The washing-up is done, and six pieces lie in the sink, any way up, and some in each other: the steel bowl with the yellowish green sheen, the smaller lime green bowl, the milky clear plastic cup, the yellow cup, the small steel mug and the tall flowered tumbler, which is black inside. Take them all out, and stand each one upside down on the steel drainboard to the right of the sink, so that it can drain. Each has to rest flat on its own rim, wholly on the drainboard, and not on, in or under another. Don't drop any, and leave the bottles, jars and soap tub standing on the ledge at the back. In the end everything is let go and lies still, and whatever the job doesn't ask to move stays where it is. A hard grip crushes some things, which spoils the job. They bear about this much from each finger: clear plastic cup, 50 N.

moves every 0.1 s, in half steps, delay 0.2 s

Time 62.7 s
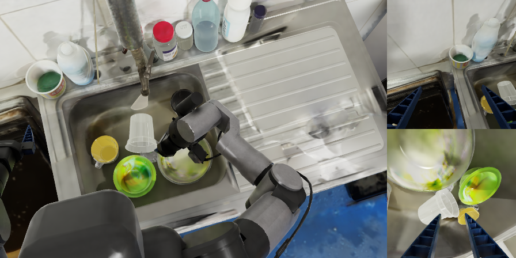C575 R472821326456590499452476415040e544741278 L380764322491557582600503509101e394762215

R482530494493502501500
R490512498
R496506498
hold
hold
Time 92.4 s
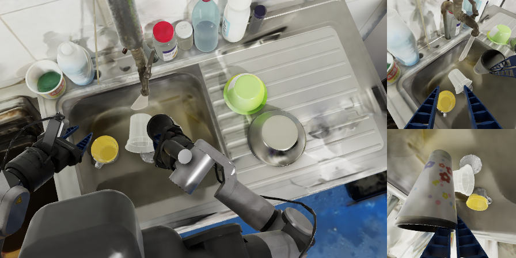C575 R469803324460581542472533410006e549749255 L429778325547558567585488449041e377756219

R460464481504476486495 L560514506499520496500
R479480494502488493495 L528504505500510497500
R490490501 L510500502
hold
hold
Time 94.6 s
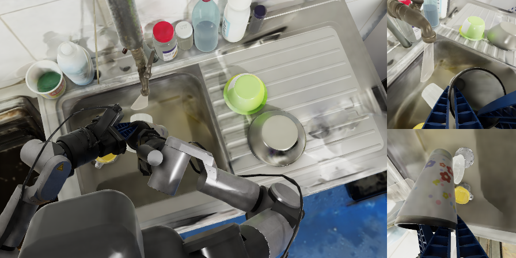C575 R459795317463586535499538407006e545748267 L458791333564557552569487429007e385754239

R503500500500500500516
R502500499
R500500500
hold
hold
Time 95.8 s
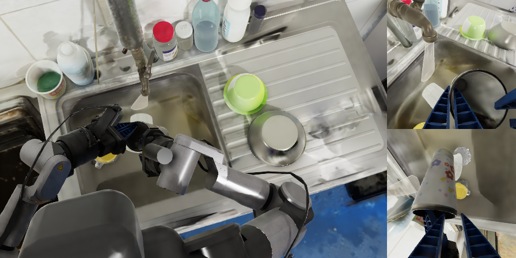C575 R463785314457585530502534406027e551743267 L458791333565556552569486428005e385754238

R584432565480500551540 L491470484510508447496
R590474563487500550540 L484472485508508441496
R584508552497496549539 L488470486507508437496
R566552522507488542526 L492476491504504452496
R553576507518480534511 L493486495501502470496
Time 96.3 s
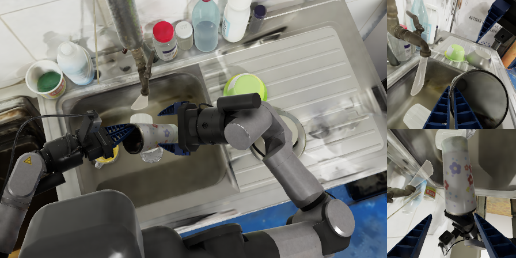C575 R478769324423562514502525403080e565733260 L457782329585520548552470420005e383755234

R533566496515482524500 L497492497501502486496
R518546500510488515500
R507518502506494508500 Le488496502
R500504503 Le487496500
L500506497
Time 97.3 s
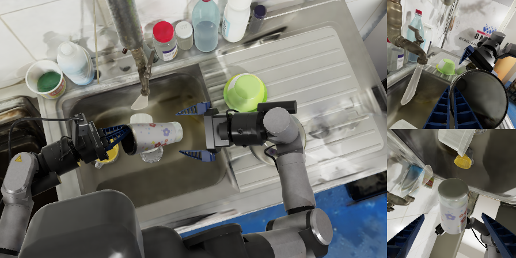C575 R488783325409541508510539408098e557743257 L456780328589502546544462419005e388757235

hold
hold
R486504499
R475510498500504500500
R455518496502504499500
R445526494502504499500
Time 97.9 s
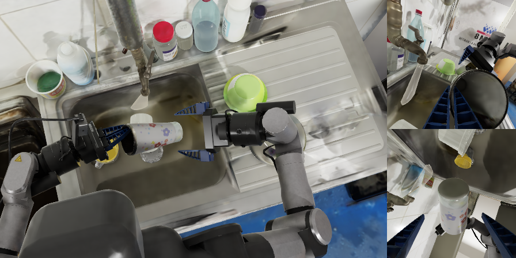C575 R487783325409541508509539408098e557743257 L456780328588502547544462419005e387757235

R448522497
R457518499 Le484494503
R469512503 Le483494501
R479510502
R490506501500502500460
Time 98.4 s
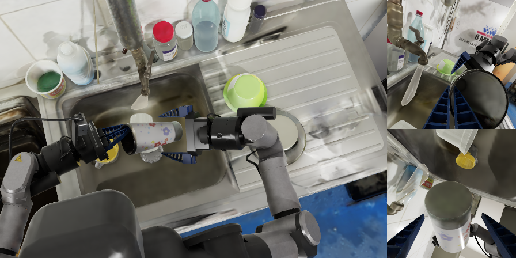C575 R475788325410541511507540408098e552747256 L456780328588502547544462419005e386756235

R497502500500502500460
R500502500500500500460
R500504500499500498460
R500502500499500498460
R502502499500500500460
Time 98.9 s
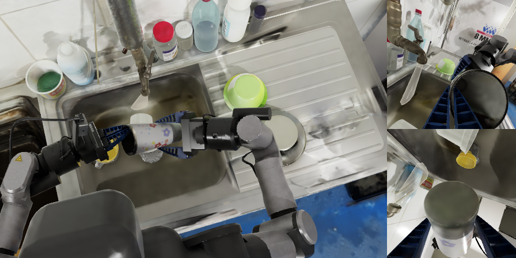C575 R473789325409541511507540408068e551748256 L456780328589502546544462419005e386756235

L500498500500500500524
L500498500500500500524
L500500500500500500517
hold
hold
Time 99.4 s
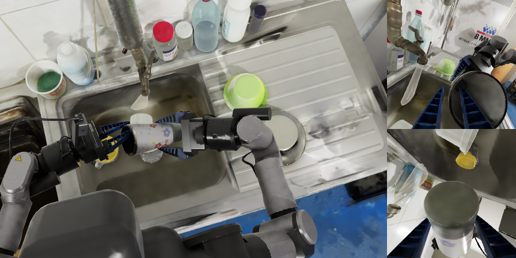C575 R473790325410541511507540408068e551748256 L456779328588502547544462419027e385756235

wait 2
L489500493
L478500490
L449500477
L428500467
R509492513505496493490 L395502463
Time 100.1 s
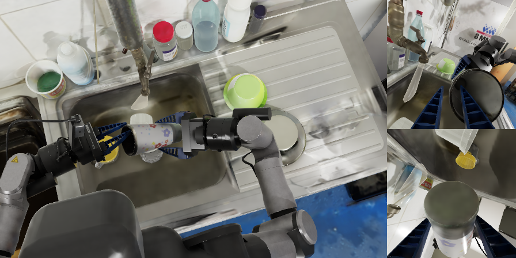C575 R473790325410541511507540408068e551748256 L453779327589502546543462418027e383755234

R518486524508490488490 L380502463
R537470553518482474490 L372504467
R551462572524474464490 L376502469
R568452589531476456490 L407502477
R582454593531480450490 L437502488
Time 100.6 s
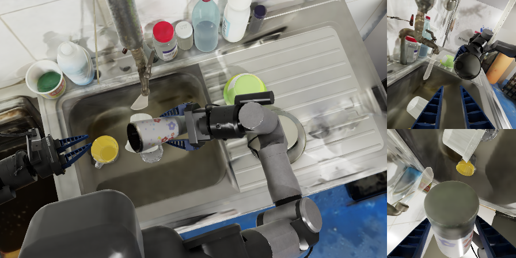C575 R479787331415552506521545413068e553743264 L426779317589502546543462418027e372752227

R595460590532490444490 L472498495
R602466586533498443490 L490498501
R607472580533502443490
R608472578532504444490
R608472578533504443490
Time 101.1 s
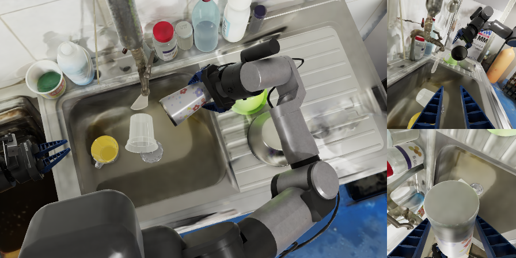C575 R503778353448584517553547429068e558725281 L415779315588502547544462419027e368749227

R610470580533504443490
R607472577533504443490 Le489492499
R608472578533504443490 Le486490499
R604476577532504444490 L500504497
R604478577532504444490
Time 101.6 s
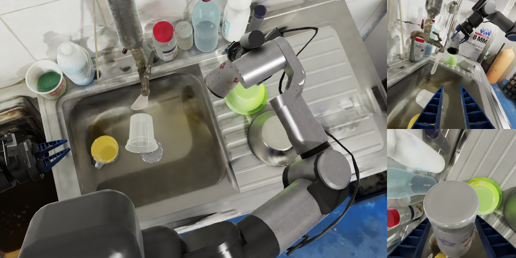C575 R533772373497590544572533438068e561716284 L415779315588502547544462419027e367749227

R592504571532500444490
R580530566532494444490e474548501
R557566549524490451490e466564497
R543588535519492460490
R524584519511494475490
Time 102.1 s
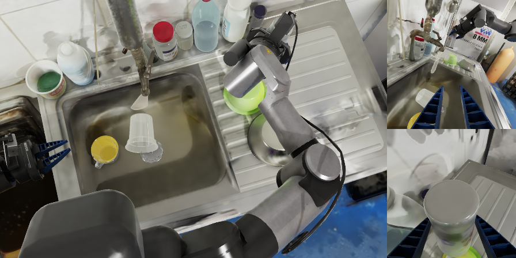C575 R558772393537562569583510446068e557720286 L415779315589502546544462419027e366748227

R511570509504496486490 Le488490502
R505540506502498493490 Le487490500
R500524503
R500504506
R498498504
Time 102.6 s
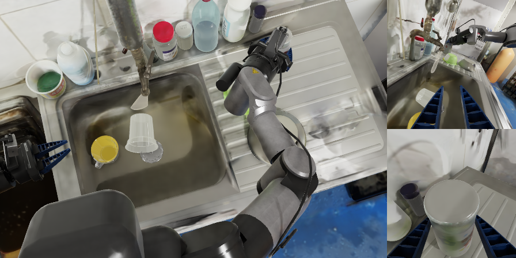C575 R563789396544551574586499449068e549730286 L415779315588502547544462419027e365747227

R497494505
R495494504
R498496501
hold
hold
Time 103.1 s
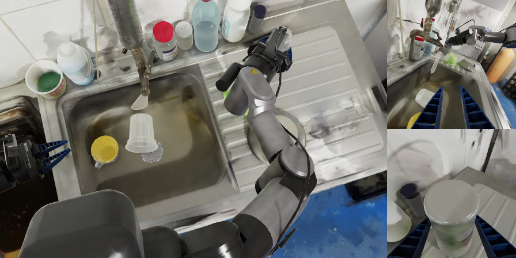C575 R563790397544550574586500449068e548731286 L415779315589502546544462419027e365747227

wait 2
R500504500
R500508500
R500512500
R498508501
R498508501
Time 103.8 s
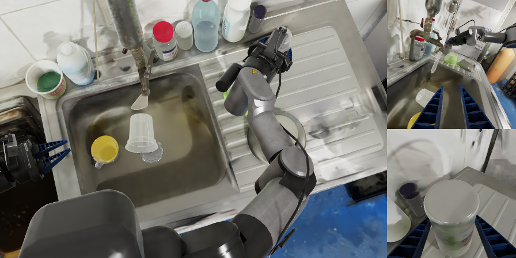C575 R563790397544550574586499449068e548731286 L415779315588502547544462419027e365747227

R497508503
R496510501
R496508501
R497508503
R498508501
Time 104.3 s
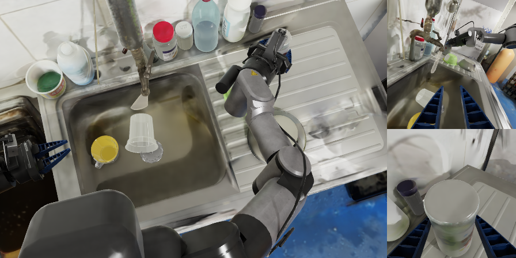C575 R563793397544550574586499449068e547732286 L415779315588502547544462419027e365747227

R498508501
R497508500
R496508501
R496512501
R500500500
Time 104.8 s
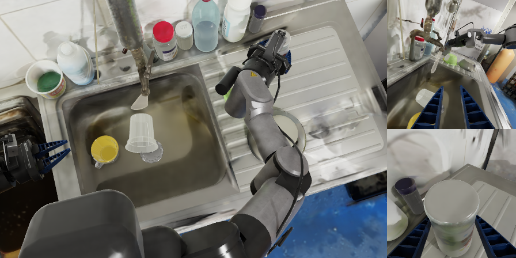C575 R564794397544550575586499449068e546732286 L415779315588502547544462419027e365747227

R500500500
hold
hold
hold
hold
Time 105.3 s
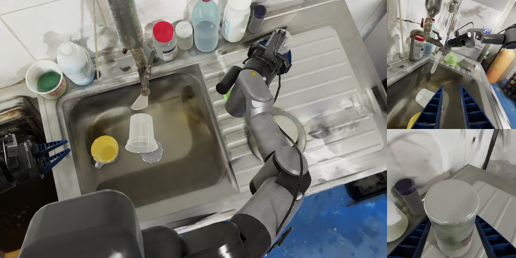C575 R564794397544550575586499449068e546732286 L415779315588502547544462419027e365747227

R498502501502500499532
R497502500502500499532
R499502498500500500527
R500500500500500500508
hold
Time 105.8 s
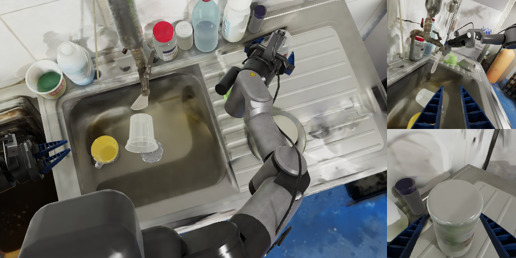C575 R563794398544549575586499449095e545733286 L415779315588502547544462419027e365747227

hold
hold
R496494493
R491488484
R480480467
R473474452
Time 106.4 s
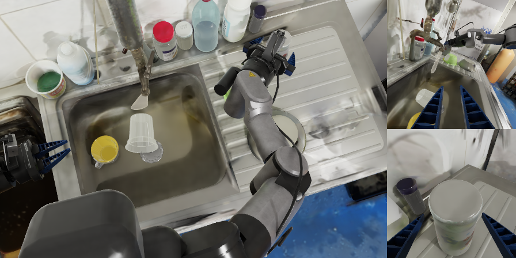C575 R563793397544549575586499449099e547733285 L415779315588502547544462419028e365747227

R451482442502494496500
R434492435502490490500
R411514429503484485460
R395526429504480480460
R384542425503476479460
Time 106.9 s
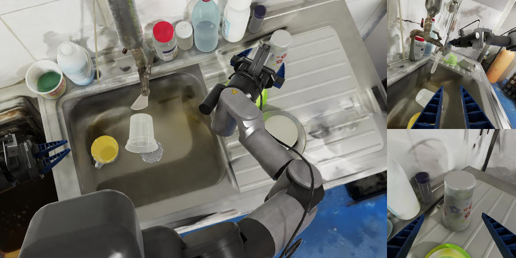C575 R551788384544545578588495453092e553735278 L415779315588502547544462419028e365747227

R383542426503476479473e462556459
R383546426501476489486e464552454
R384550428498476501500
R388554430493476519500
R388556430489476533500
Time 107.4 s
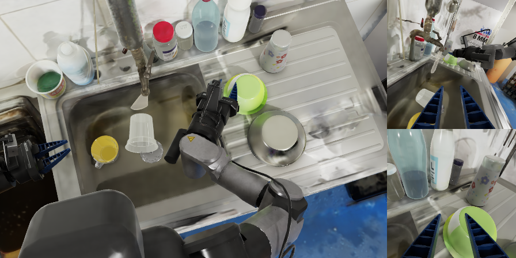C575 R522797366533535588594483472041e547746268 L415779315588502547544462419028e365747227

R389554431485476541500
R388556430482476544500e504514452
R391554427480480548500e500516450
R397552425479486549500
R399546421473492549500
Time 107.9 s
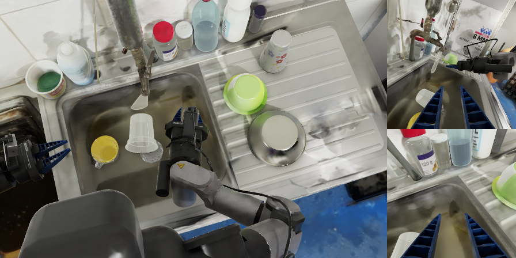C575 R492810349499550587599514494041e546750259 L415779315588502547544462419028e365747227

R396542415469496553500
R396538418469498553500
R404540421468500548500
R421540447474500538500
R436538471481500527500e464518486
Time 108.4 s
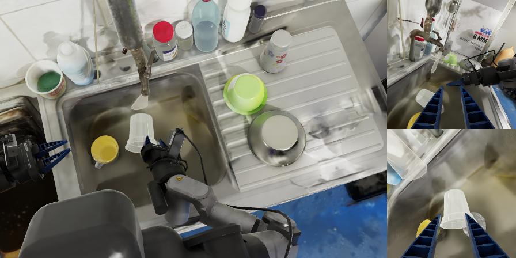C575 R468820331470561573584553491041e544753251 L415779315588502547544462419028e365747227

R461528494489502515500e468514493
R480518507495502507500
R492508509
R497500505
hold
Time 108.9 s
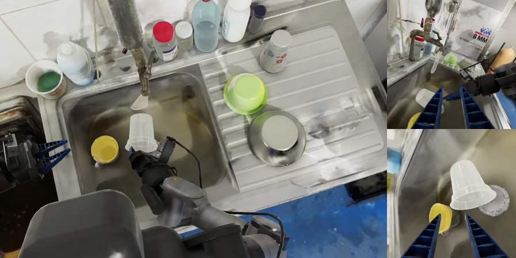C575 R454829324456564564571567481041e537757249 L415779315588502547544462419028e365747227

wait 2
R492508512
R485518523500502500500
R476528536
R471536546503502500500
R474532543
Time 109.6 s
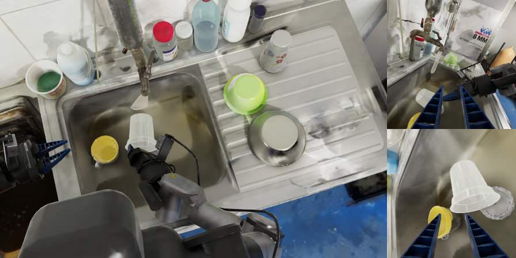C575 R452832327457564564571568480041e533758251 L415779315588502547544462419028e365747227

R479528534
R485520526
R487514519
R492506509500500500460
R495500504500500500460 Le493494501
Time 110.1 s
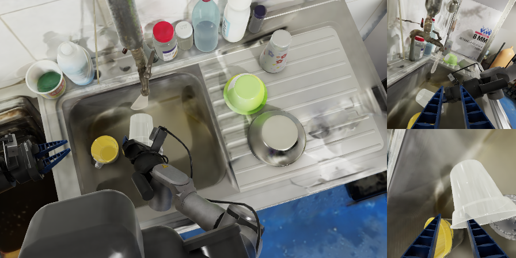C575 R446839335457563565571568481041e522759256 L415779315588502547544462419028e365747227

R498500501500500500474 Le493494501
R500500500500500500494
R500500500500500500495
R500500500500500500495
R500500500500500500495
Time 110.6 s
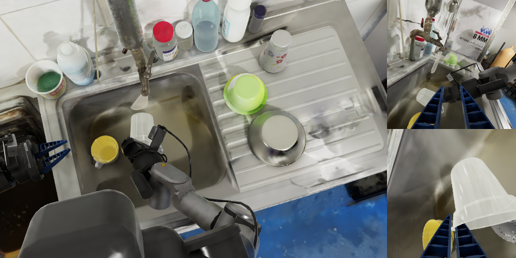C575 R446840336457563565571568481005e521759257 L415779315588502547544462419028e364746227

R500492500
R500484500
R494464500498502504495 L501508504504494507513
R492448499497504505495 L501516507506486513513
R476424499493512516495 L500532506512474524507
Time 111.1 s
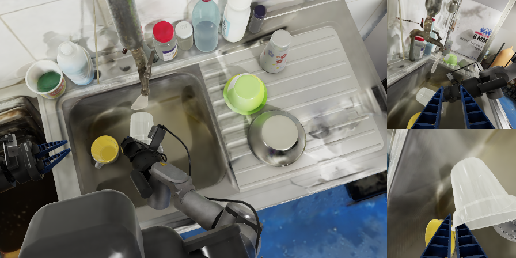C575 R446837336457563565570568479005e522759257 L415779315588503547545463419030e364746225

R462408498488520526495 L501544510517464533500
R448390497480526535495e498500501 L504554507518458540500
R441382498477530541495e483502501 L505554509519456541500
R439384502481528540495 L506550508520458539500
R443394501483526535495 L508548506518460534500
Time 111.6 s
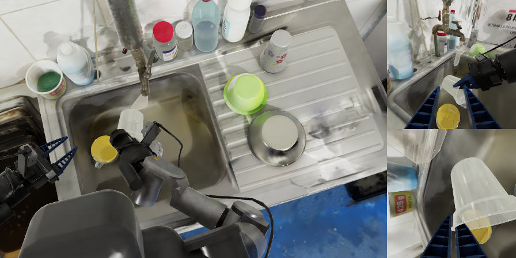C575 R437816336455562564549577459005e524759258 L414790319567517573574492434040e368750210

R462424501487520524495 L508536504512472524500
R472448500491512518495 L504524502506482513500
R490478501496506508495e500496516 L498510501504490507500
R497492500e509496516 Le519506494
hold
